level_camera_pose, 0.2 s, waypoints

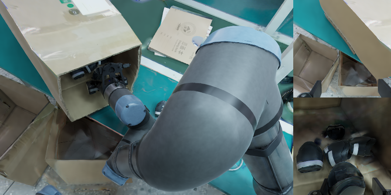R -154 710 464, -42 56 72, 90 17 39, 69. L -393 336 247, -5 88 47, 100 2 6, 88. Camera 756, 2 88 47, 100 -3 0
R461678366458556572590517539069 L402584312495588547600502506088

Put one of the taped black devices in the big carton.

R464675361458556572590517539069
